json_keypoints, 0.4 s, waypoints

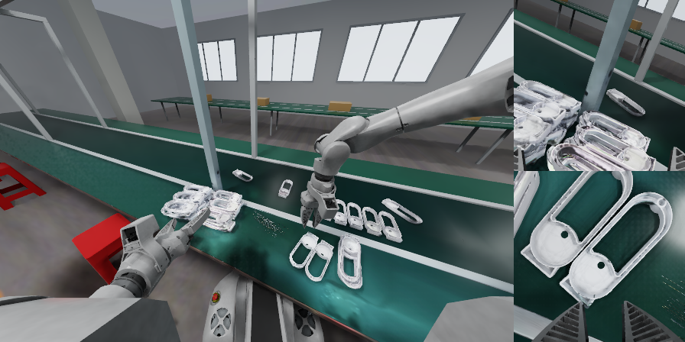R 259 -188 104, 0 -1 -100, -2 100 -1, 32. L 215 256 207, 94 -2 -35, 10 -95 30, 119. Base. Camera -117 26 611, 84 0 -55, 0 -100 0
{"right": {"points": [258.9, -187.0, 224.2, 260.0, -214.0, 104.4, 258.8, -162.2, 103.9]}, "left": {"points": [102.7, 257.4, 249.0, 221.8, 189.6, 227.8, 208.3, 321.4, 185.8]}, "base": [0.0, 0.0, 0.000]}

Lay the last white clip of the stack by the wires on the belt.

{"right": {"points": [238.9, -170.4, 213.8, 247.9, -196.3, 93.9, 231.7, -145.6, 93.6]}, "left": {"points": [102.7, 257.4, 249.1, 221.8, 189.9, 227.8, 208.3, 321.1, 186.0]}, "base": [-0.1, 0.0, 0.000]}
